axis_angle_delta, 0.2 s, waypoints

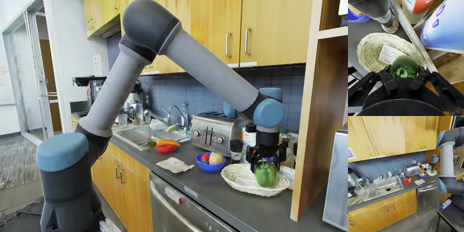R 599 -256 79, 0 0 -100, 82 -57 0, 76. Camera -55 -538 416, 61 77 -19, 78 -63 -2

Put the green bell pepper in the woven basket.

position: 0.1 0.2 -0.5; rotation: 0.46 0.86 0.22 0.1; gripper: 8.5
